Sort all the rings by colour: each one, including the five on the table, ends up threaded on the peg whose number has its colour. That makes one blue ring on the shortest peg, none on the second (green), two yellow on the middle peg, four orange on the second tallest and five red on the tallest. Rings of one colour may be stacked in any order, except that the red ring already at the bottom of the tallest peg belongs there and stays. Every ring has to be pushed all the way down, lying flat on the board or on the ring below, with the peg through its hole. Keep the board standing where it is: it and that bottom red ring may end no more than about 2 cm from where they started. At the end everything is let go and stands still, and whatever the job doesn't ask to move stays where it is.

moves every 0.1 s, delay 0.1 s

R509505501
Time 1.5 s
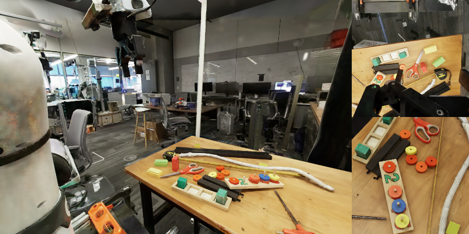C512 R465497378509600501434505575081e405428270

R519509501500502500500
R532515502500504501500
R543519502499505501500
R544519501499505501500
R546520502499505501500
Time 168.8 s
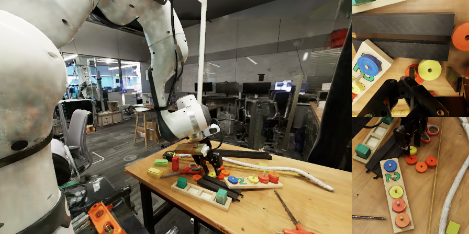C512 R537597398533594496432527568048e471447353

hold
R500500500499500500460
R500500500499501500460
R500500500500501500460
R500500500499500499464
R500500500499500499465
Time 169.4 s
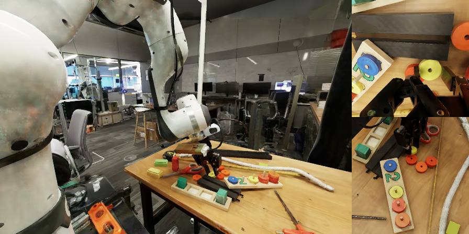C512 R537597399533594496432526568035e471447353

R500500500499500499465
R500500499499500499465
hold
hold
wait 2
R501492498500501500490
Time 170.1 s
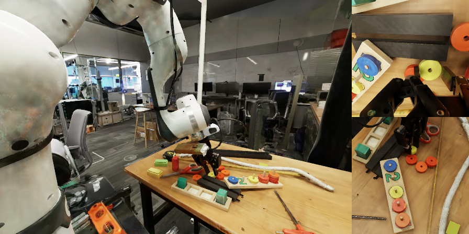C512 R536597399533594495432527568035e471446353

R501483496499502500490
R510476492500506502490
R518472489502510505490
R527473486504515509490
R533475483505518512490
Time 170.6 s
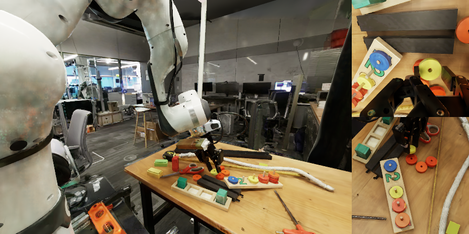C512 R539592397532594492436528572035e472443349

R537479483506520513490
R538482486507520513490
R536486490507520512490
R534488492507521512490
R534490493507521513490
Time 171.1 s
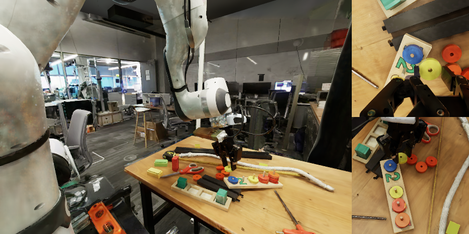C512 R552584388516598491455515588035e481440338

R536491494507521513490
R541493495508521513490
R543496496509520512490
R536501500508514509490
R533507502507511508490
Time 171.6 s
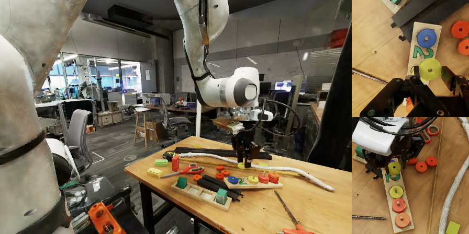C512 R564578383500600495479505598035e487441331

R529510505506509507490
R527510506506508506490
R522514507506505504490
R517516506505503503490
R513518506504502503490
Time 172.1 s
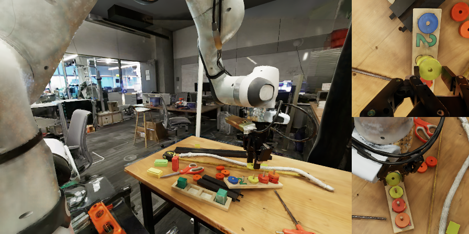C512 R571579382494600499489500599035e493445330

R510518506504502502490
R510517506504501502490
R510514506504501502490
R512511503503501501490
R512509501502502501490
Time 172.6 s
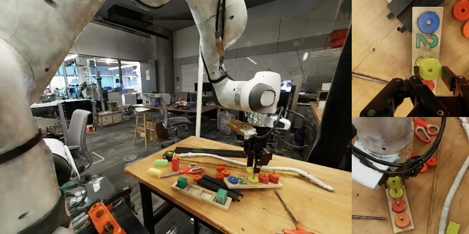C512 R571583382493600499490500600035e495448330

R512508500
R511507500
R511507501
R511506501
R511506501
R511506501
R510506501
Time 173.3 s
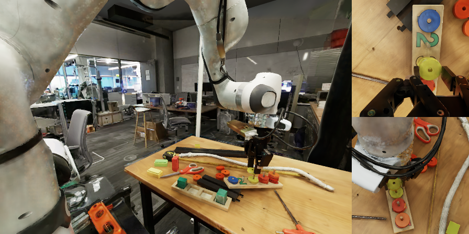C512 R572584382493600499491500600035e495449330

R506505502
R503503503
R500501503
R498499502
R498498501
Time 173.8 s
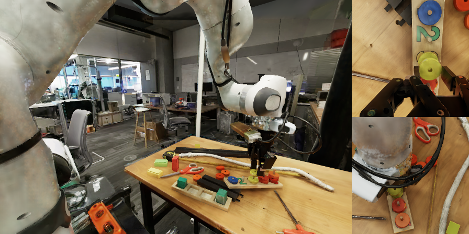C512 R574586382492600501492498600035e498451330

R498498500
R499498499
R499498498
R499498498
R499498498
R499498498
R499498498
R499498498
R499498499
R499498499
R499498499
R498499499
R498500499
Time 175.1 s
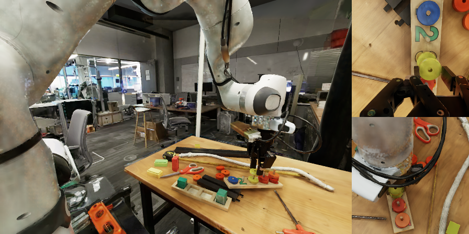C512 R574585382492600501492498600035e497451330

R498500499
hold
hold
hold
hold
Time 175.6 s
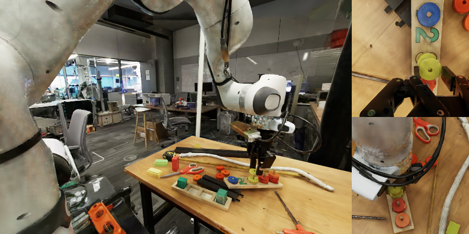C512 R573585382492600501492498600035e497450330

hold
hold
R501501500
R501502500
R501502500
R501502500
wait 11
R500502501
R500502501
R500502501
R501502501
hold
hold
hold
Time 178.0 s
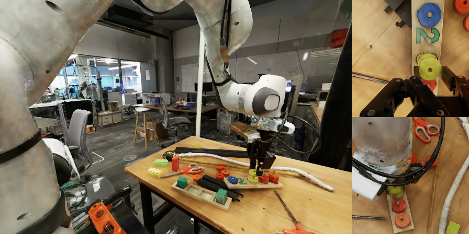C512 R573586382492600501492498600035e497450330

hold
hold
hold
R501499501
R502499502
R502499501
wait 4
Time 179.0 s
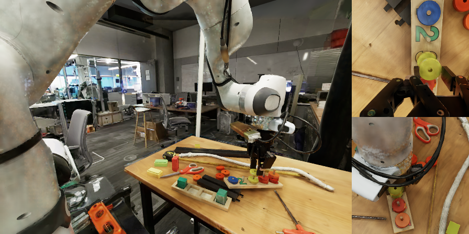C512 R574586382492600501492498600035e497451330

hold
hold
hold
R498501500
R498502500
R497502500
R497503500
R497504500
R497505499
R497506499
R498507499
R499509498500500500490
R501512498
R500500500
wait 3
R500497500
R500493499
R499496499
R498499498
R497500498
R497500498
R497500498
R497499498
R497499498
R497499498
R497499498
R498499499
R498498499
R498498499
R498498499
R498498499
R499498499
R499498499
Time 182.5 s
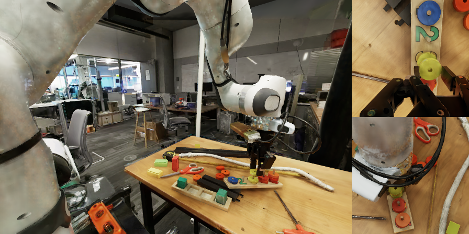C512 R574586382492600501492498600035e497451330

hold
hold
hold
hold
hold
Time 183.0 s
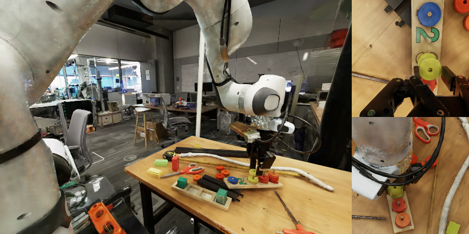C512 R573586382492600501492498600035e497450330

hold
hold
hold
R500501501
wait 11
R500502501
R500502501
R500502501
R500502501
hold
hold
hold
hold
hold
